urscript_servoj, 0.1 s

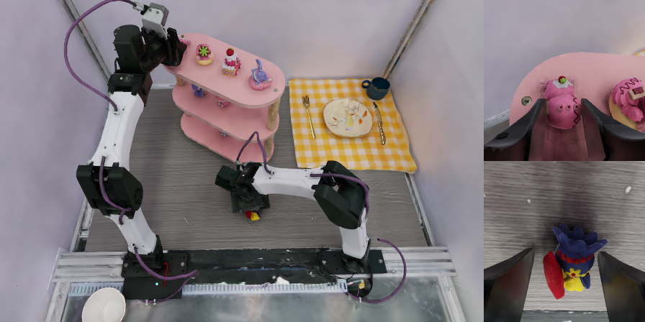R joints 62 112 77 -51 15 55, 177 2 21, 25 -4 -97, 12 -99 7, 64. L joints -4 103 109 -11 21 3, 540 210 399, 90 -42 -9, -42 -91 -2, 35. Camera -174 26 955, 50 0 -87, -1 -100 -1
servoj([1.0754, 1.9610, 1.3513, -0.8831, 0.2532, 0.9539]) # right
rq_move(69) # right
servoj([-0.0744, 1.7983, 1.9007, -0.2005, 0.3682, 0.0567]) # left
rq_move(153) # left

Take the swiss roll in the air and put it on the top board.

servoj([1.0744, 1.9616, 1.3513, -0.8838, 0.2529, 0.9538]) # right
rq_move(194) # right
servoj([-0.0759, 1.7926, 1.8782, -0.1891, 0.3667, 0.0565]) # left
rq_move(79) # left
